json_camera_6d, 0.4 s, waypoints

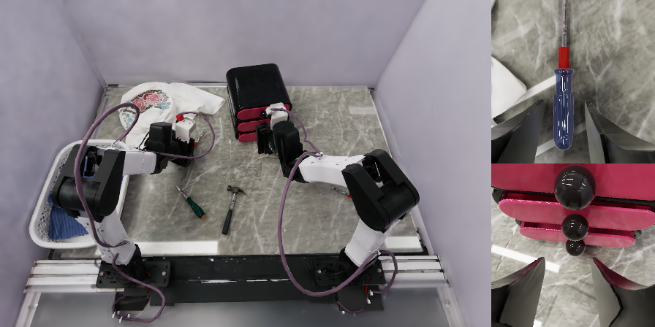R 72 -91 930, -29 -56 78, 95 -27 17, 54. L -211 -36 986, 33 -23 92, 89 39 -22, 46. Camera 860, 2 -50 -86
{"right": {"position": [0.072, -0.091, 0.930], "rotation": [-0.114, -0.785, -0.609, 0.949, -0.267, 0.167], "gripper": 0.054}, "left": {"position": [-0.211, -0.036, 0.986], "rotation": [0.308, -0.890, -0.336, 0.893, 0.392, -0.221], "gripper": 0.046}}

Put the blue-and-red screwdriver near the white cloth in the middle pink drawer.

{"right": {"position": [0.072, -0.091, 0.930], "rotation": [-0.114, -0.785, -0.609, 0.949, -0.267, 0.167], "gripper": 0.055}, "left": {"position": [-0.210, -0.038, 0.988], "rotation": [0.309, -0.884, -0.351, 0.893, 0.397, -0.213], "gripper": 0.046}}
